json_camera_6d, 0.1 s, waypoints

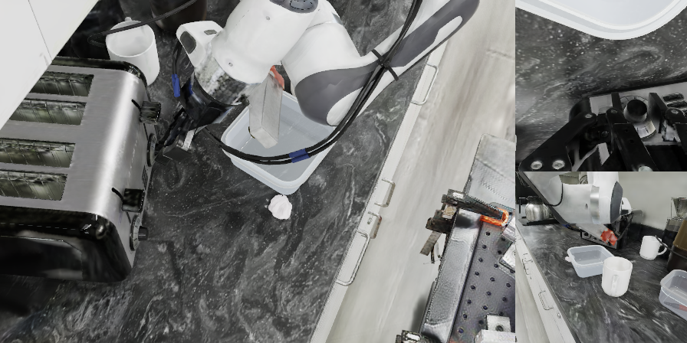R -140 -35 1082, -53 53 66, -9 74 -67, 31. Camera 963, 0 -51 -86
{"arm": {"position": [-0.140, -0.035, 1.082], "rotation": [0.845, 0.412, 0.341, -0.090, 0.738, -0.669], "gripper": 0.031}}

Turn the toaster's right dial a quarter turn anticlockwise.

{"arm": {"position": [-0.136, -0.034, 1.080], "rotation": [0.843, 0.406, 0.353, -0.089, 0.752, -0.654], "gripper": 0.000}}
